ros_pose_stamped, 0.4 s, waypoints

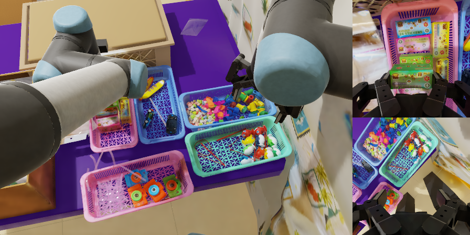R 327 -195 302, 0 2 -100, -67 -74 -1, 85. L 552 165 74, 1 0 -100, -2 -100 0, 60. Camera -2 -3 806, 54 -5 -84, -10 -99 0
right_pose: {position: {x: 0.3269, y: -0.1953, z: 0.3017}, orientation: {x: -0.932, y: 0.362, z: 0.005, w: 0.008}}
right_gripper: {position: 0.0849}
left_pose: {position: {x: 0.5518, y: 0.1654, z: 0.0742}, orientation: {x: 1.000, y: -0.010, z: 0.004, w: 0.002}}
left_gripper: {position: 0.0600}

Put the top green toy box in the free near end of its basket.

right_pose: {position: {x: 0.3268, y: -0.1953, z: 0.3016}, orientation: {x: -0.932, y: 0.362, z: 0.005, w: 0.008}}
left_pose: {position: {x: 0.5444, y: 0.1634, z: 0.0839}, orientation: {x: 1.000, y: -0.010, z: 0.002, w: 0.001}}
